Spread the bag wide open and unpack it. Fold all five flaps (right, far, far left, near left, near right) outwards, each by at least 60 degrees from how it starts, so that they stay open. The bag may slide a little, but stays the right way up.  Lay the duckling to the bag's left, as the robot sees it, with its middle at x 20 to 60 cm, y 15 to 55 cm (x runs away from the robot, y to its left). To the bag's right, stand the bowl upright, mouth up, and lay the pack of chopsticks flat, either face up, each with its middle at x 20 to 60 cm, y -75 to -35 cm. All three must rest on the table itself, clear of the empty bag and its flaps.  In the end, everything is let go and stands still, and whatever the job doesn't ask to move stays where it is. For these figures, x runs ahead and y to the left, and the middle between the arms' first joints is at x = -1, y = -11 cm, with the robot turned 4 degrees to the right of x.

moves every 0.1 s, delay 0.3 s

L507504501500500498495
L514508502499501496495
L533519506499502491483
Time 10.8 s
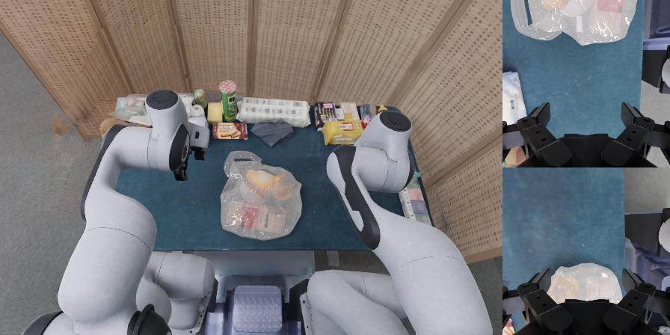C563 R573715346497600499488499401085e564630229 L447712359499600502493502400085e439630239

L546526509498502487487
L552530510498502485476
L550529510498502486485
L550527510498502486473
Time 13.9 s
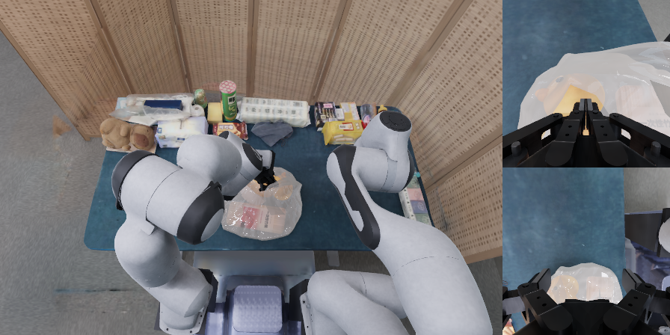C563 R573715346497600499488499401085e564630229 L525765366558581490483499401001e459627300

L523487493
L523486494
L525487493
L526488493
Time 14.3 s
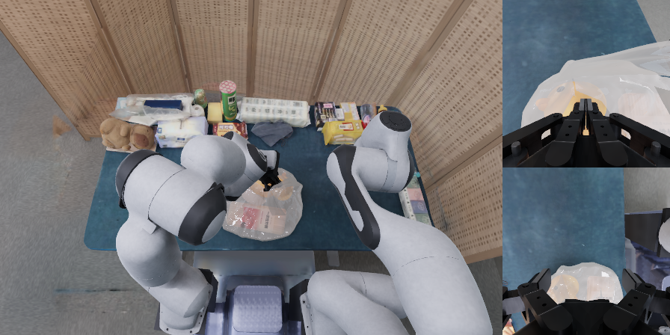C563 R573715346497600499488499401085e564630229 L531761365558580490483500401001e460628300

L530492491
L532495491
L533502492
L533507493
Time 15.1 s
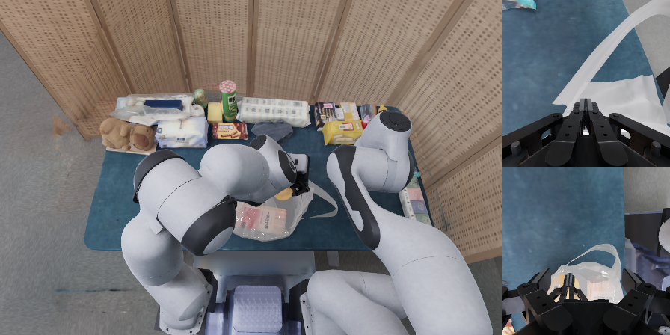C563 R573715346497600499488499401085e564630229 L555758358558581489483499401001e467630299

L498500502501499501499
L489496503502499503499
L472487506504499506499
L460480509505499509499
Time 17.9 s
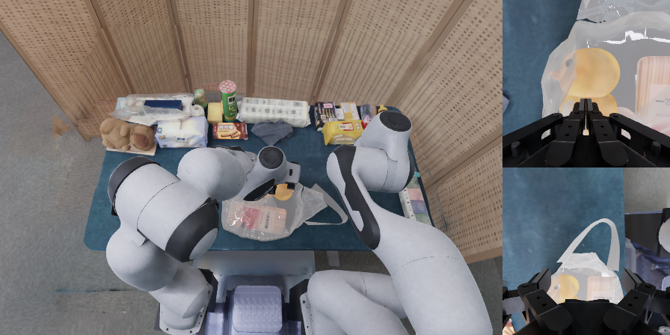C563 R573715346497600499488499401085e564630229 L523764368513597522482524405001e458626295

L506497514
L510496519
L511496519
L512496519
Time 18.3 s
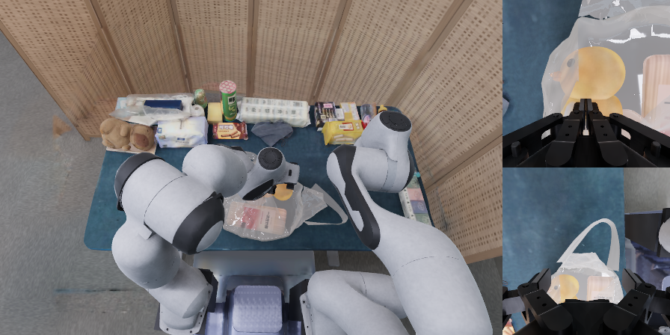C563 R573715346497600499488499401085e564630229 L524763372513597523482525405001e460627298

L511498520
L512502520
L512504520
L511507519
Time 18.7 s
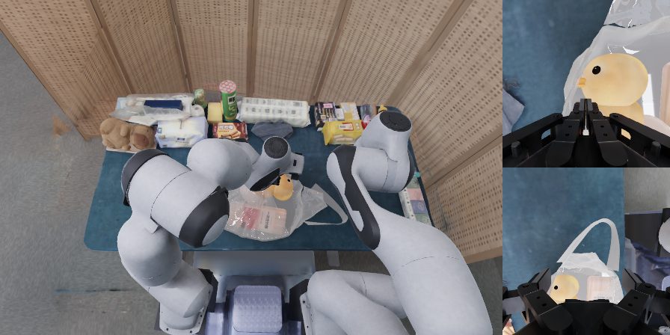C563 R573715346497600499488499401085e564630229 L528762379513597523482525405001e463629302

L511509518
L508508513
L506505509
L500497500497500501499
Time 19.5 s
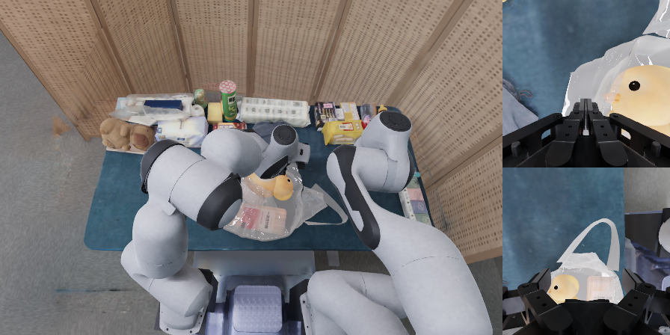C563 R573715346497600499488499401085e564630229 L533764388511598519482521404001e466632307

L484483476478500510499
L485496477475501511499
L487499479475501512499
L489500483479500510499
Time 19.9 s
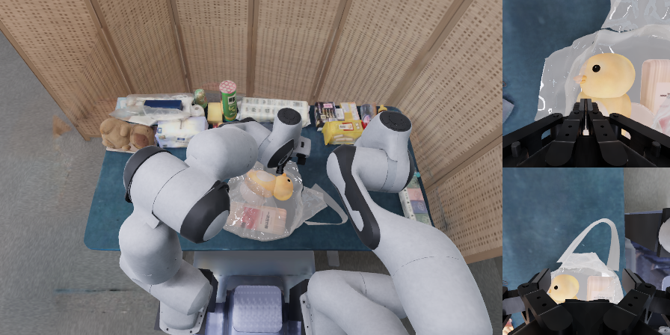C563 R573715346497600499488499401085e564630229 L526754376498600492481492402001e463630304

L492500487483500508499
L495500492489500505499
L496500496493500504499
hold
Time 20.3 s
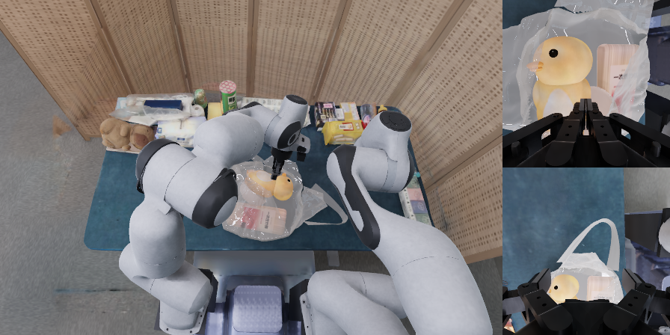C563 R573715346497600499488499401085e564630229 L521754368484591462484460410001e466634311

hold
hold
hold
R503500500 L499506498
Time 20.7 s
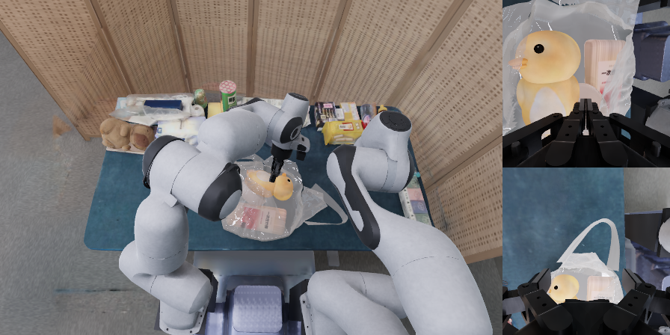C563 R573715346497600499488499401085e564630229 L520753367481588456485454413001e467636314

R506500500 L498511496
R515500500 L496520492
R521500500 L496524490
R524500500 L495526489
R523500501 L495525489
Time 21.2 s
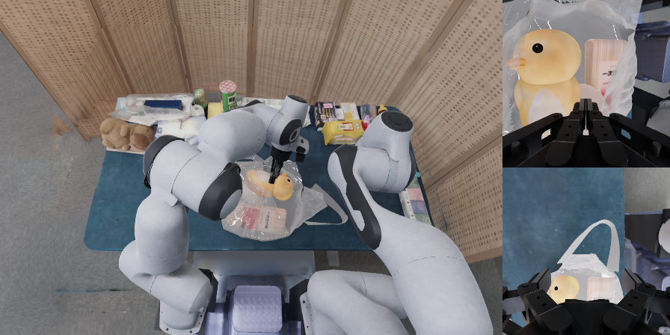C563 R576715346497600499487499401085e564630229 L519757365481588456486454413001e467636314

R522500501 L497514494
R523500501 L499504498
R519500501 L499493493
R515500501 L497489485
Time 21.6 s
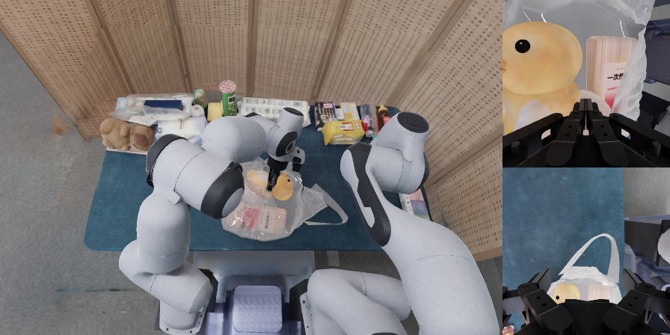C563 R585715345497600499487499401085e564629230 L517767361481588456486454413001e468637315

R509500501 L495483479
R507500501 L494480479
R504501501 L493476480
R502501501 L492475480
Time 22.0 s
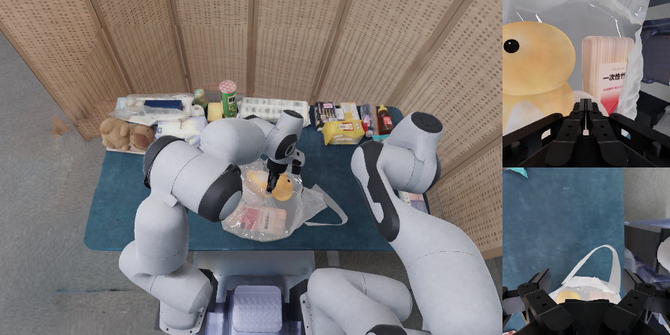C563 R591715345497600499487499401085e564629231 L516763357481588457485454413001e466634311

L491474476
L490474473
L490477466
L491480462
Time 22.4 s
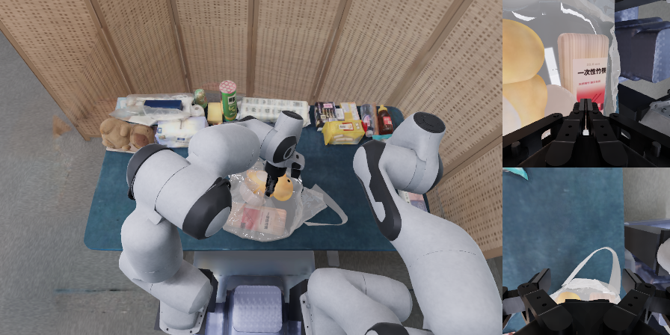C563 R592715345497600499487499401085e564628232 L513753349481588457485454413001e461628301

L492487457
L493493456
L494502455
L495508455
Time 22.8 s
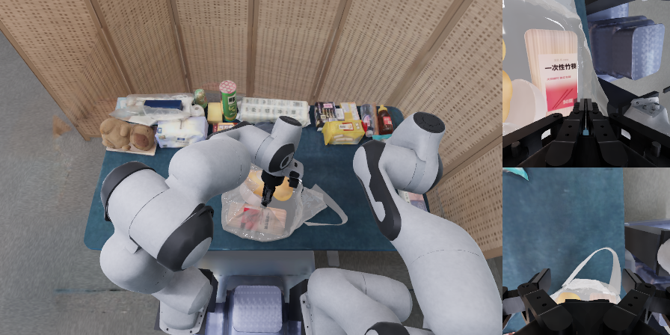C563 R592715345497600499488499401085e564628232 L510745334481588457485454413001e454624287

L496516458
L496520461
L497526469
L498529474
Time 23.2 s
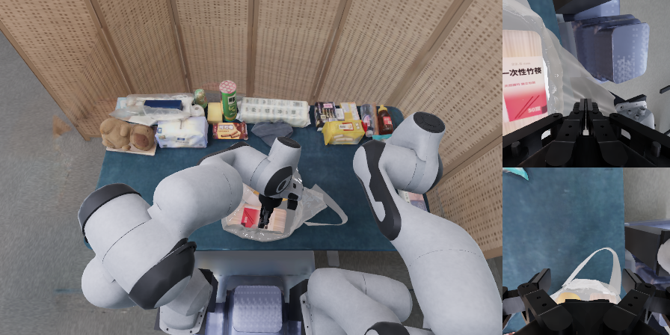C563 R592715346497600499488499401085e564628232 L507747316481588456485454413001e449622277

L499522484
L500515491
L502501503501500500499
L502495510503500501499
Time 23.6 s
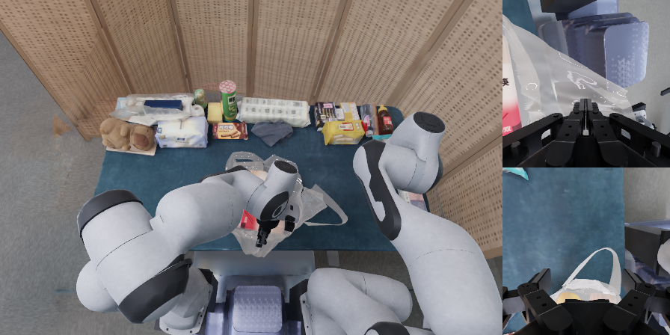C563 R592715346497600499488499401085e564628232 L506758305481588457485454413001e449622274

L504485526506501504499
L505478537508502507499
L507476543508503508499
L508480541508503507499
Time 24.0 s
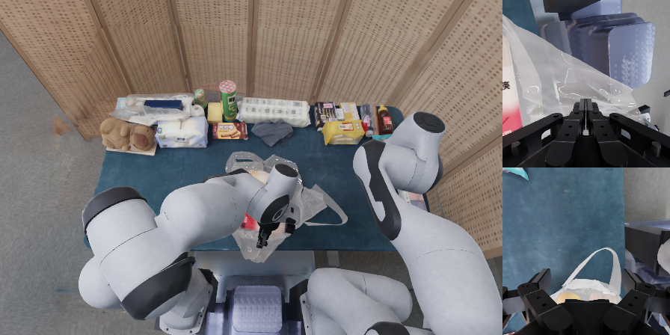C563 R592715346497600499488499401085e564628232 L507756309479590461486458410001e450622276

L507491542510503508499
L507496545512503509499
L509504545513503510499
L509506547513503510499
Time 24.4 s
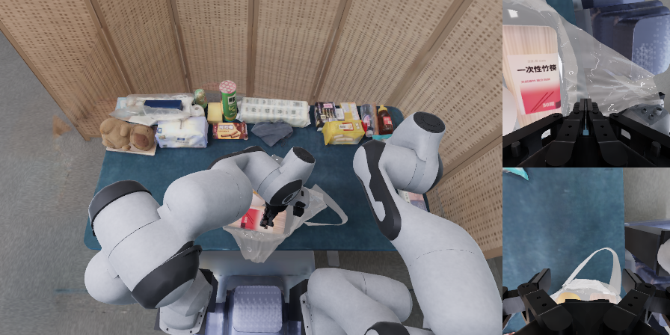C563 R592715346497600499488499401085e564628232 L510748327469592475486469406001e454623281

L508506547513504511499
L508505547513503511499
L508503539511503509499
L507503531509502506499
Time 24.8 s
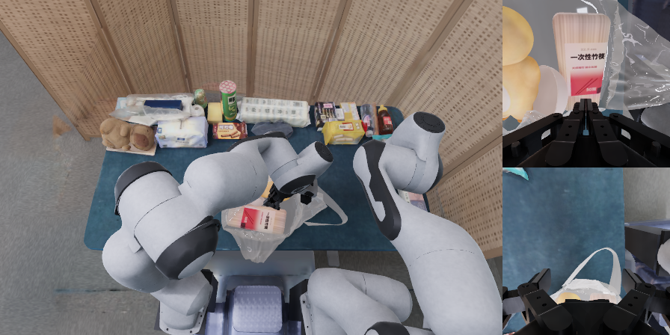C563 R592715346497600499488499401085e564628232 L514750347455589494484486402001e461626292

L503501519506501504499
L501500513503501503499
L500500505
L500500502
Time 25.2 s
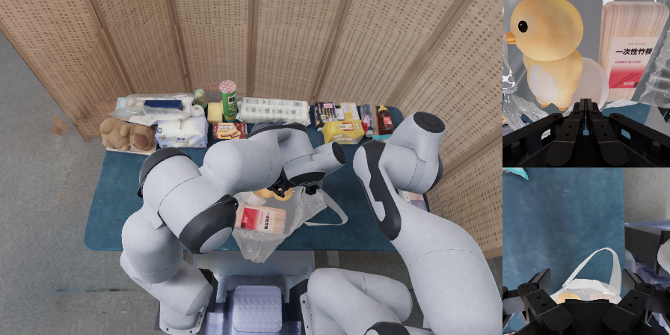C563 R592715346497600499488499401085e564628232 L517751360447585507482497402001e467630300

hold
hold
L497504501
L495508501
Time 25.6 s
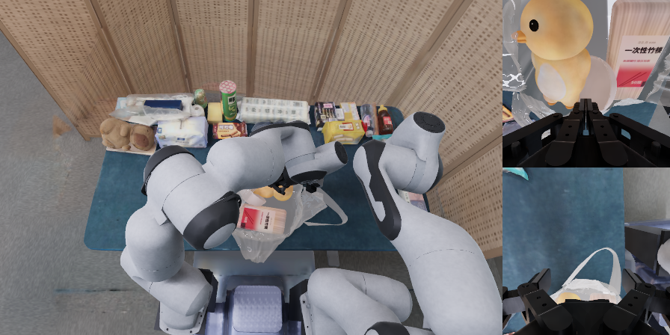C563 R592715346497600499488499401085e564628232 L517752361446584508481498402001e468631302

L491515502
L489519503
L488520503
L489520503
L489519503
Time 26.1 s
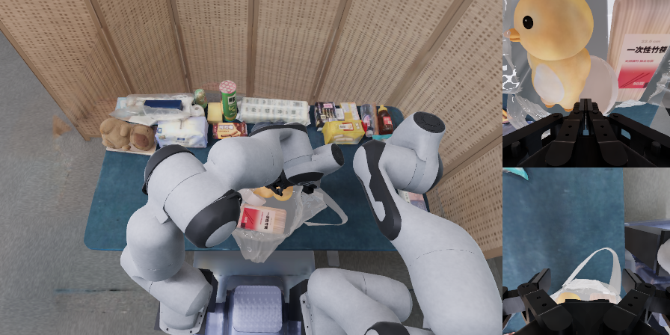C563 R592715346497600499488499401085e564628232 L514757362446584508482497402001e468631303

L489519503
L493512503
L498504501
L496492501
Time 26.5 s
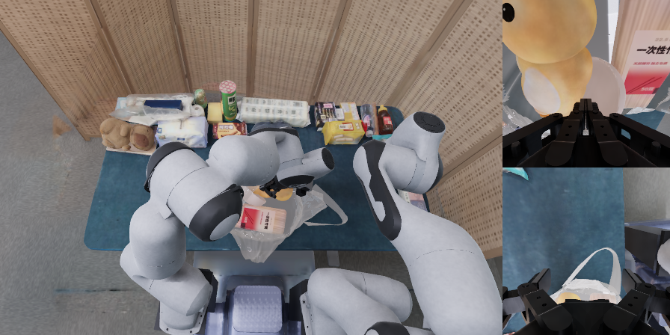C563 R592715346497600499488499401085e564628232 L509765363446584508482497402001e469632306

L489487501
L484481499
L484480498
L481479497
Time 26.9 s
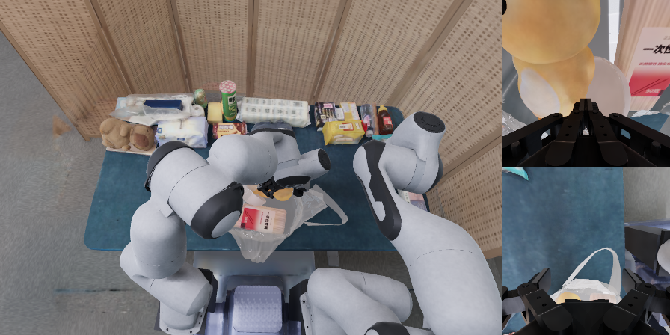C563 R592715346497600499488499401085e564628232 L507763364446584508481498402001e468632305

L478478497
L471480498
L468482499
L462488501
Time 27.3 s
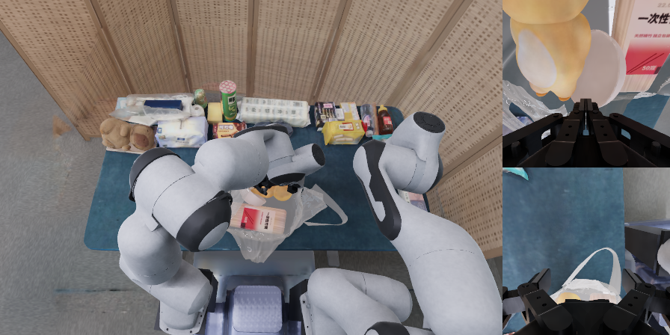C563 R592715346497600499488499401085e564628232 L500755363446584508482498402001e462627297

L460493503
L461500506
L464503507
L465509508
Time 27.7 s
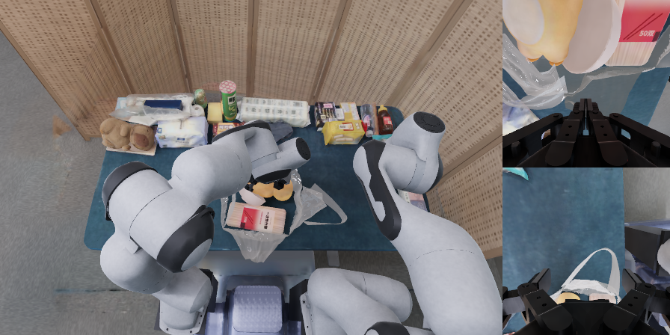C563 R592715346497600499488499401085e564628232 L485749364446584508482497402001e455624289

L465511509
L475509507
L486505504
L502499500501501499499
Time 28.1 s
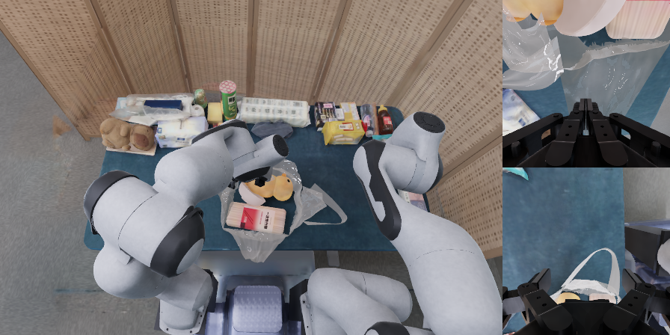C563 R592715346497600499488499401085e564628232 L470752367446584508482497402001e451623287

L510496498502501497499
L527490495503501494499
L538486492504501492499
L543485492504501491499
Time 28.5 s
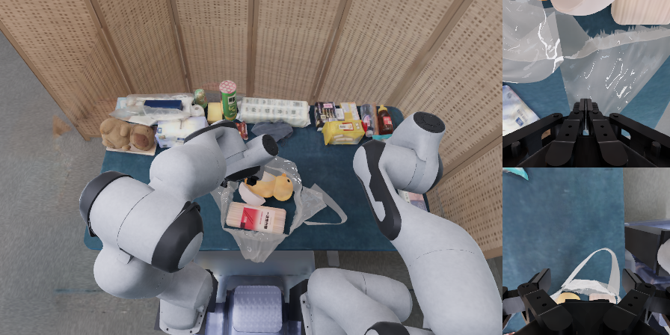C563 R592715346497600499488499401085e564628232 L469753369448585509481499402001e450623286

L541486493504501491499
L540493495505501488514
L542498494506502486514
L541506493507502484536
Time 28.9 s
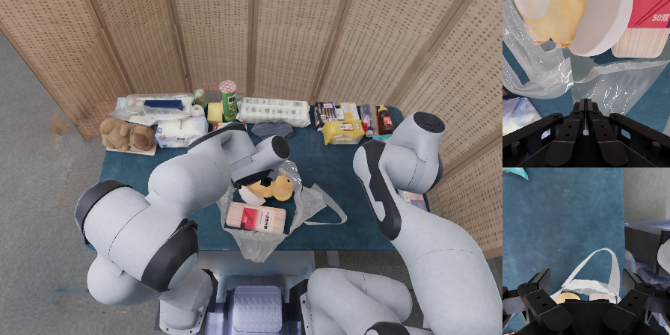C563 R592715346497600499488499401085e564628232 L486747366459590515480507402001e449622281

L541511494508502483528
L542513494508503483540
L542513494508503483540
L535511496507502486540
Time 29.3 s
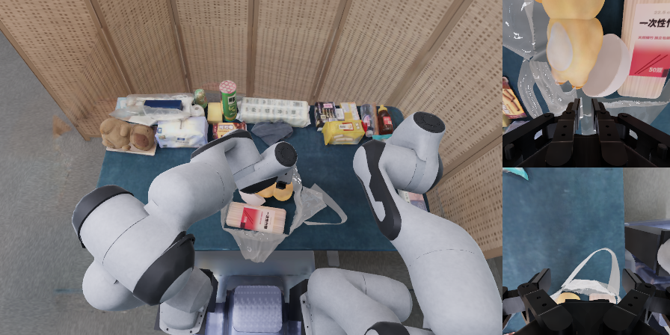C563 R592715346497600499488499401085e564628232 L504748364481595526480522404021e449622278

L527509498505501489540
L516506500503500493539
L512503500502501495531
L504501500502501498523
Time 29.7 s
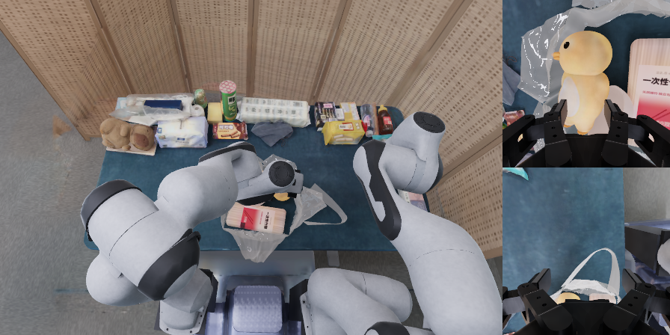C563 R592715346497600499488499401085e564628232 L519752362502594535484535408054e451622281

L501500501501500499515
L499501500500500500507
hold
hold
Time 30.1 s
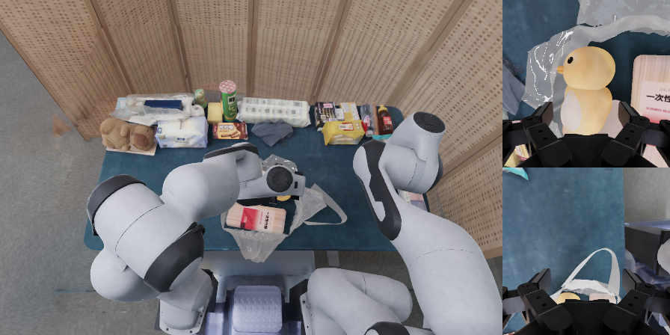C563 R592715346497600499488499401085e564628232 L522753362506593537484538409085e452623283

L500506502
L500511504
L501525511
L502534516500499500500
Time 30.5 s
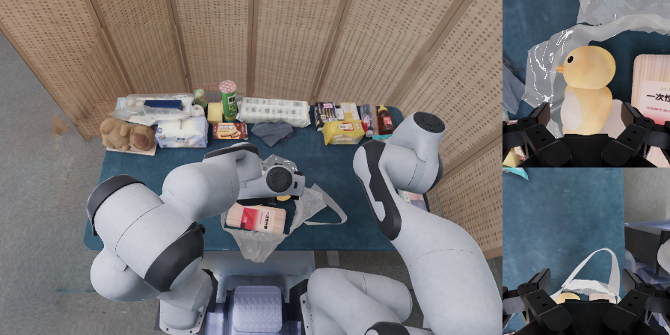C563 R592715346497600499488499401085e564628232 L522753362506593537484537409085e453623286

L503537517
L503531516
L502523513
L502522510
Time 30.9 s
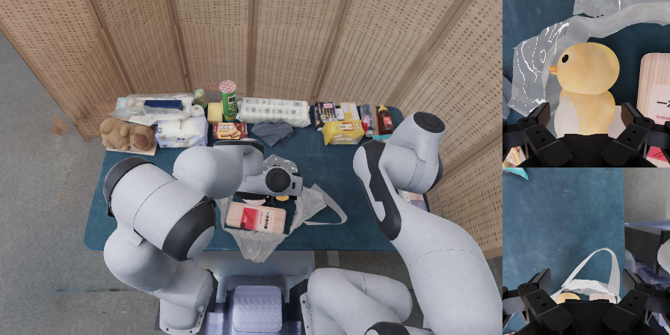C563 R592715346497600499488499401085e564628232 L522767366506593536485536408085e457627298

L502519508
L502516508
L501509506
L501505504
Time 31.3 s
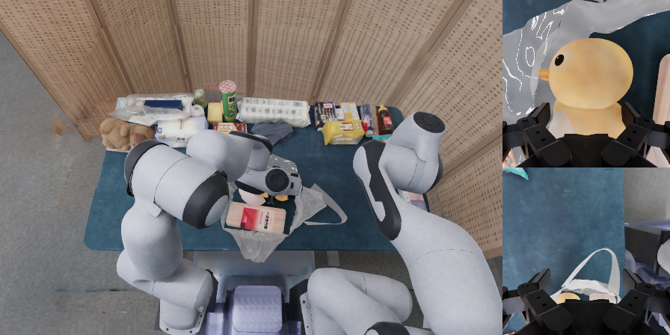C563 R592715346497600499488499401085e564628232 L522776370506593536485536408085e461632310

L501501501
L500500501
hold
hold
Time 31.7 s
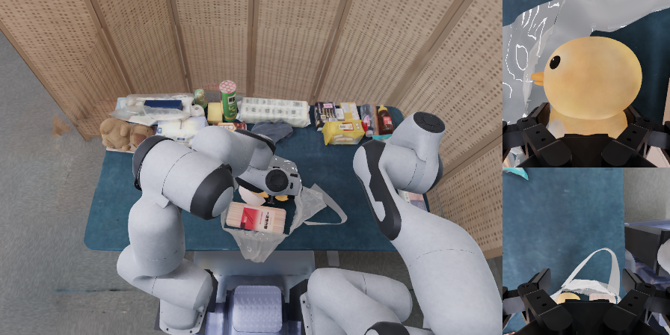C563 R592715346497600499488499401085e564628232 L523779372506593536485537408085e463634313

hold
hold
L500500501501500500460
L500500501500500500460
L501500500500500500460
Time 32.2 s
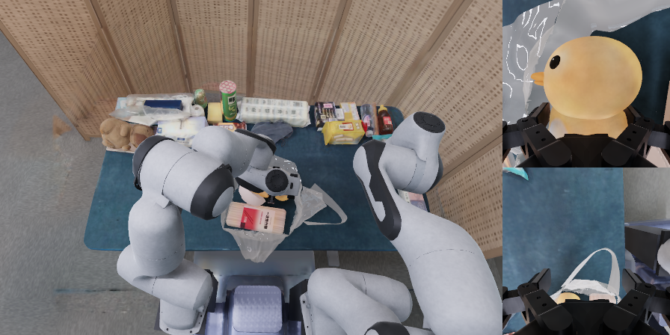C563 R592715346497600499488499401085e564628232 L523779372506593536485537408085e463634313

L500500500500500500460
L500500498500500500460
L499501498500500500460
L501497496500500500460
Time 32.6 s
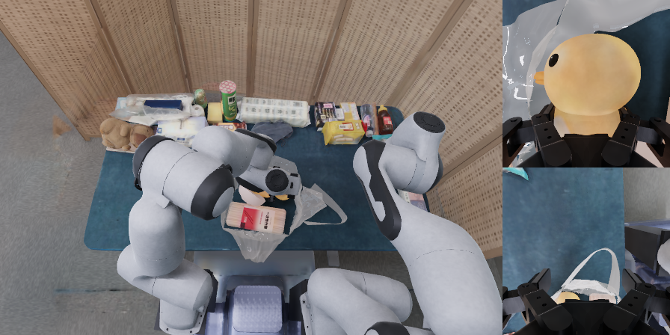C563 R592715346497600499488499401085e564628232 L523778373506593537485538409062e463634313

L502493494500500500460
L506483489
L508474486
L507465487
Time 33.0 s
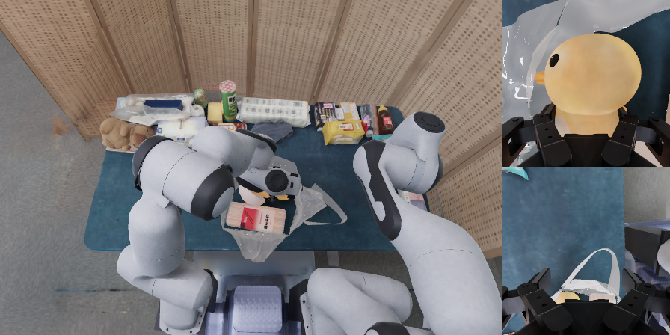C563 R592715346497600499488499401085e564628232 L523778372506593537485537408062e462633311

L505463488
L500456494
L496449497
L495452499
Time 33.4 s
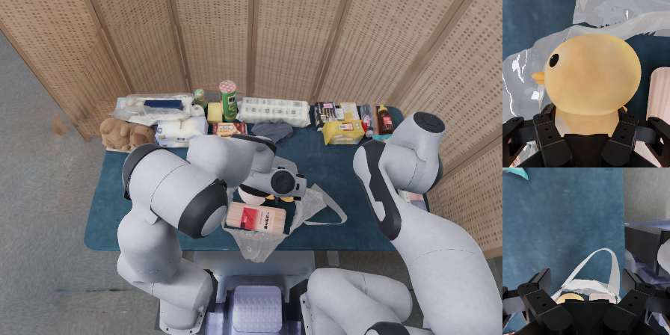C563 R592715346497600499488499401085e564628232 L527765366507593537485538409062e459628299

L496462497
L499480496
L498487499
L498494500
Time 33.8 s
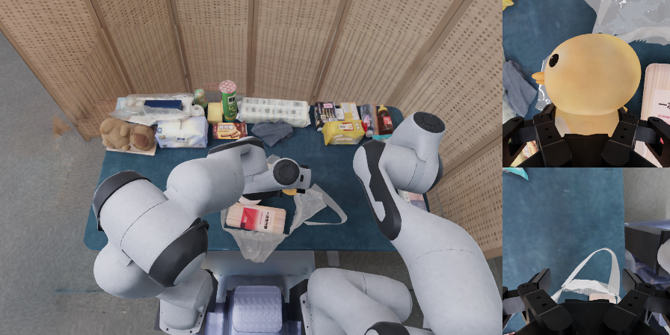C563 R592715346497600499488499401085e564628232 L527747366506592538485538409062e453623283

L498497500
hold
hold
hold
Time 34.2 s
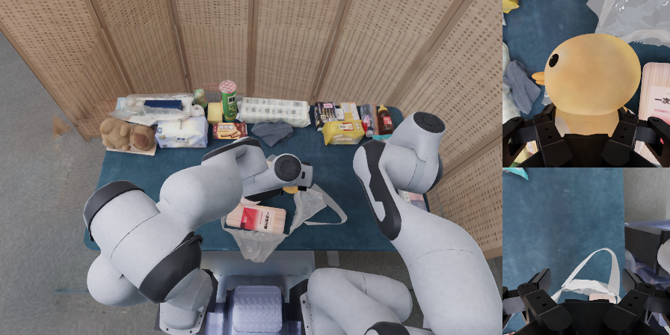C563 R592715346497600499488499401085e564628232 L526744366506593537485538409062e452622279

hold
hold
hold
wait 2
L495494501
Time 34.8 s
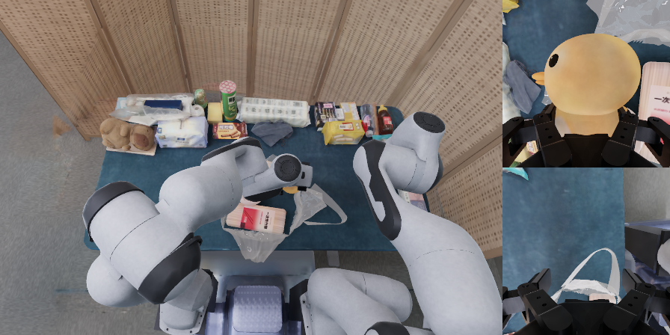C563 R592715346497600499488499401085e564628232 L526744366506593537485538409062e451622278

L489488501
L473473503
L461465504
L448470506
L443483506
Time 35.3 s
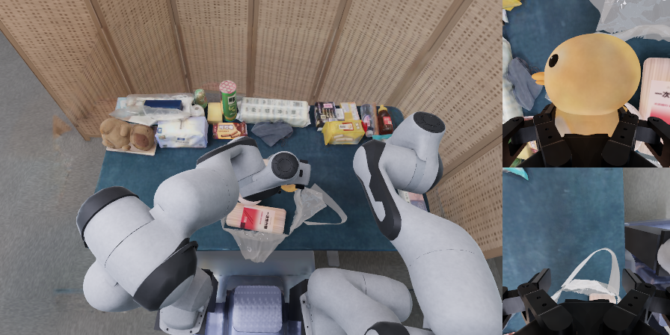C563 R592715346497600499488499401085e564628232 L521739366506593537485538409062e447622273

R493501502499501500500 L438498507
R485503503499502500500 L434500509
R465507507497505501493 L431500510
R451511510496507501493 L433500510
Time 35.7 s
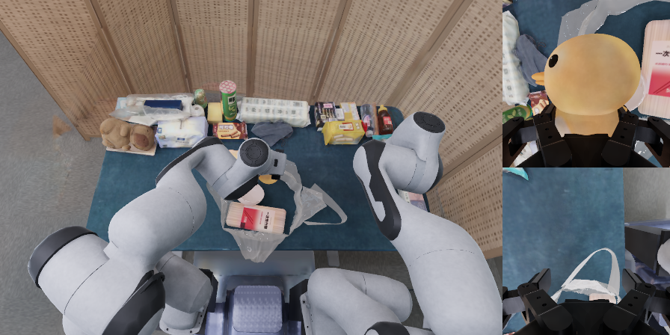C563 R592715346497600499487498401085e564628233 L498730370506593537485537408062e436624259

R444513512495507501490 L433499510
R446512513496508501495 L433499510
R449510512496508502491 L432500510
R447511511496508502495 L433500510
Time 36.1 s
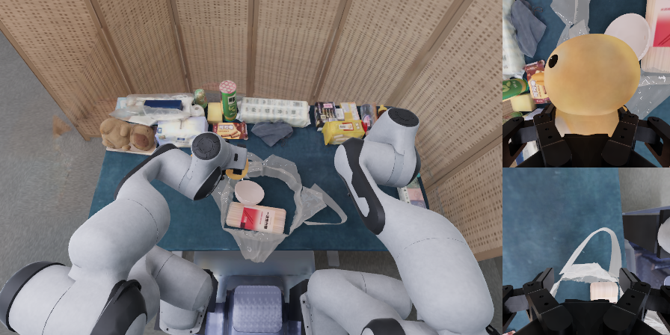C563 R573719349496600493479492403077e564626237 L469730374506593537485537408062e429627251

R446512512496507501492 L438505510
R447512512496507501495 L444510509
R448512511496508501491 L455521508
R449512511496508501495 L463528508
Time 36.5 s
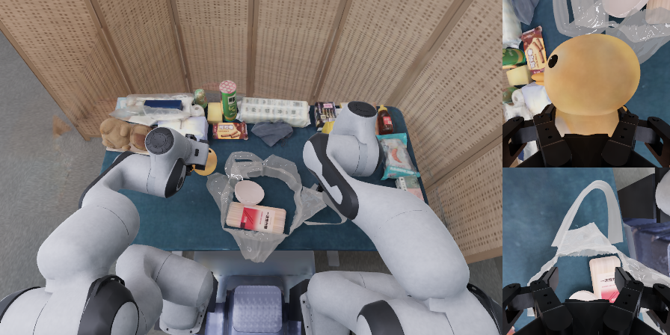C563 R551724353492599488468486406067e563624248 L442730377507593537485538409062e426628250

R449515509496507501492 L475538507
R449516508496507502500 L483544506
R452519506497507502493 L493553504
R453520505497507501500 L497557503
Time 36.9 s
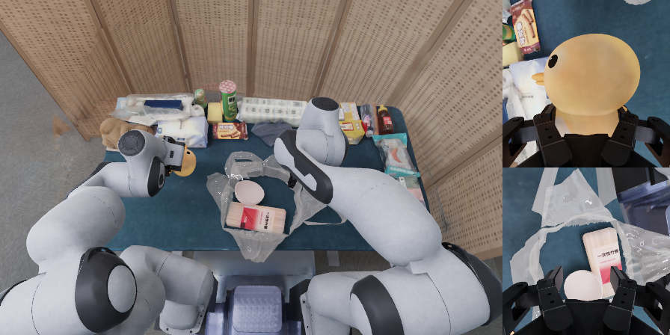C563 R529730357489598482458479412058e562622260 L426741380506593537485537408062e425626261

R454522503497506500495 L499557503
R454523503496506501500 L498556504e486516577
R463519502497505501495 L493554502e482519571
R470515502498504501500 L490557500500499503490e482523574
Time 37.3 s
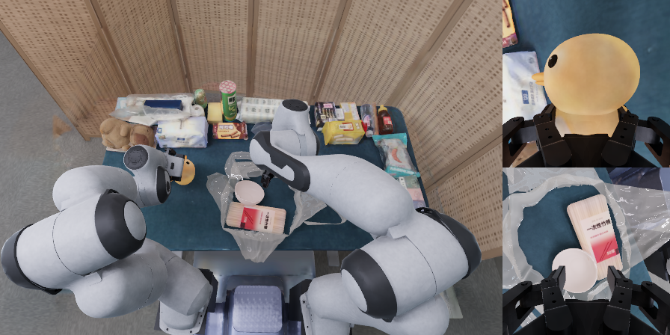C563 R510738359486597478450474417051e559623273 L426761380507593537485537408062e424624281

R482508502499503500500 L490553499500499504490e487522569
R488505501 L488549497499499506490e491521563
R496503501 L486542495498500506490e496517552
R499501501 L487533495498500506490e500513541
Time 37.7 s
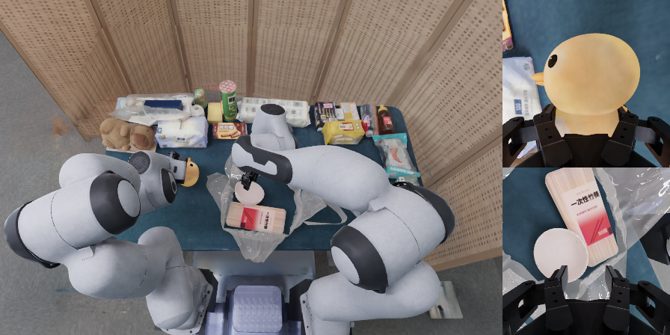C563 R497745359483595475446470421046e556625283 L427767382511592538487540409062e419627293

L488521497499500505490e503509527
L492508501500500504490e503504514
L495500502
L496499502
